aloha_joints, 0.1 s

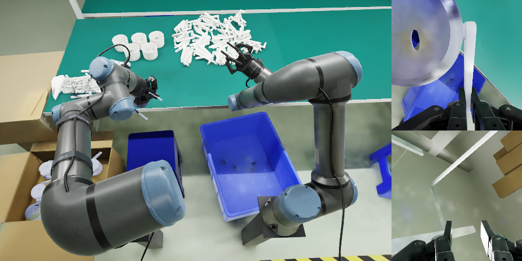R joints -74 -130 -108 81 126 142, 607 -107 340, 55 77 32, -36 57 -74, 36. L joints -70 -72 -128 -57 62 -29, 452 194 232, 35 -39 -85, 61 -60 52, 7. Camera -192 38 1005, 52 -1 -86, -3 -100 -1
[-1.221, -1.261, -2.239, -0.987, 1.074, -0.505, 0.08, -1.295, -2.273, -1.879, 1.420, 2.202, 2.482, 0.41]

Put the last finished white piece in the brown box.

[-1.113, -1.404, -2.265, -0.836, 1.129, -0.480, 0.00, -1.295, -2.273, -1.879, 1.420, 2.202, 2.482, 0.41]
